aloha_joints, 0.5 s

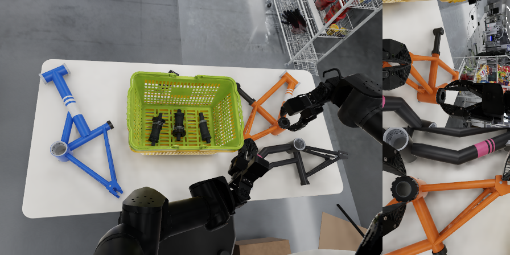R joints -50 -46 68 -65 22 0 68, 466 -354 88, -4 2 -100, 95 31 -3, 49. L joints -28 5 -95 -64 42 -14 44, 384 -188 93, 80 -48 -36, -52 -85 -3, 0. Camera 150 212 894, 33 -21 -92, -7 -98 20
[-0.488, 0.092, -1.660, -1.114, 0.740, -0.252, 0.775, 0.00, -0.876, -0.810, 1.193, -1.135, 0.375, -0.008, 1.195, 0.53]

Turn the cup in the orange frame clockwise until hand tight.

[-0.489, 0.097, -1.661, -1.118, 0.746, -0.237, 0.779, 0.00, -0.816, -0.807, 1.118, -1.210, 0.346, 0.235, 1.220, 0.37]
